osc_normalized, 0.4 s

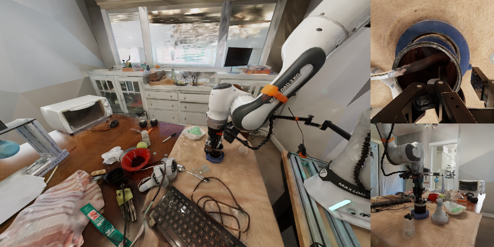R 488 74 85, -1 -6 -100, 17 98 -6, 30. Camera 386 523 518, 45 -73 -52, -85 -53 0

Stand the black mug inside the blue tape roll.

[0.024, 0.127, 0.336, 0.001, 0.000, -0.004, 0.28]
